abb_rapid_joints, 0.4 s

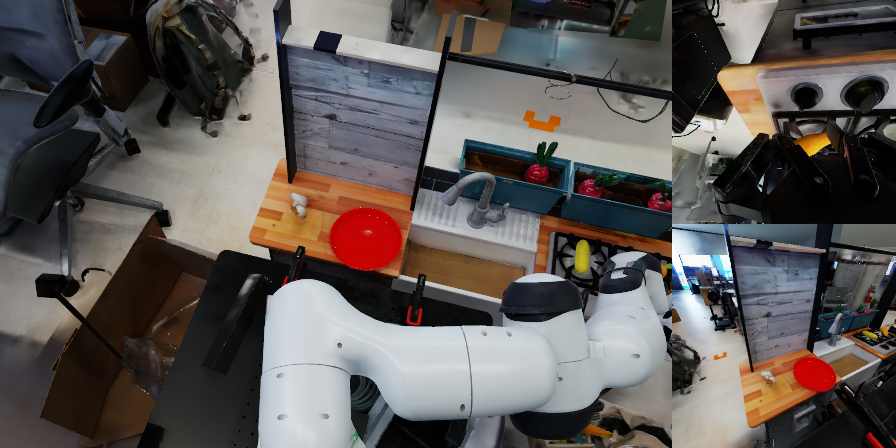R joints -72 86 29 -60 -6 163 -64, 514 -636 76, 51 -13 -85, 11 99 -9, 51. Camera -185 -96 1265, 50 15 -85, 29 -96 0
MoveAbsJ [-72.0,85.5,28.6,-59.6,-6.0,162.6,-64.0], vmax, fine, tool0;
g_MoveTo 51.3;

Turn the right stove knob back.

MoveAbsJ [-71.2,89.0,28.9,-55.5,-6.0,162.2,-65.1], vmax, fine, tool0;
g_MoveTo 50.6;
